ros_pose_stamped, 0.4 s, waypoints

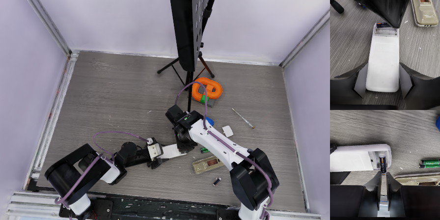R 252 -68 41, 2 0 -100, 23 -97 0, 10. L 238 14 18, 34 -89 -29, -93 -36 1, 55. Camera 61 6 892, 40 2 -92, 7 -100 1
right_pose: {position: {x: 0.2521, y: -0.0680, z: 0.0414}, orientation: {x: -0.993, y: -0.114, z: -0.009, w: 0.001}}
right_gripper: {position: 0.0097}
left_pose: {position: {x: 0.2385, y: 0.0137, z: 0.0181}, orientation: {x: 0.664, y: -0.451, z: 0.490, w: 0.340}}
left_gripper: {position: 0.0552}

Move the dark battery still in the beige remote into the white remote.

right_pose: {position: {x: 0.2503, y: -0.0693, z: 0.0379}, orientation: {x: -0.993, y: -0.119, z: -0.006, w: -0.003}}
right_gripper: {position: 0.0055}
left_pose: {position: {x: 0.2407, y: 0.0202, z: 0.0093}, orientation: {x: 0.677, y: -0.449, z: 0.484, w: 0.324}}
left_gripper: {position: 0.0158}
